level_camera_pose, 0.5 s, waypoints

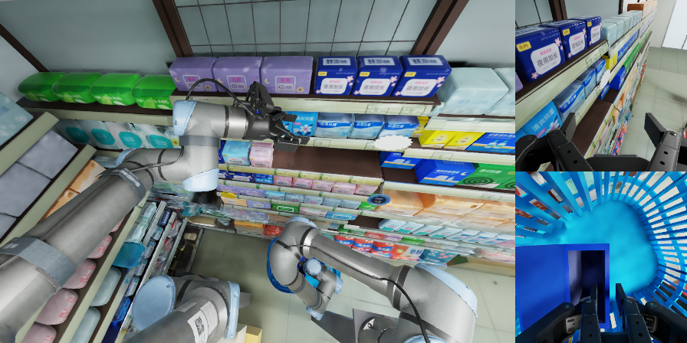R 186 1393 148, 4 100 6, 83 0 -56, 25. L 84 383 385, 89 41 22, 24 0 -97, 85. Camera 765, -8 83 55, 100 10 0
R546848287504600506583500444025 L521596346589541522524500403085

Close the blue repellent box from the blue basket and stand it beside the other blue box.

R546856287505600506583499444025
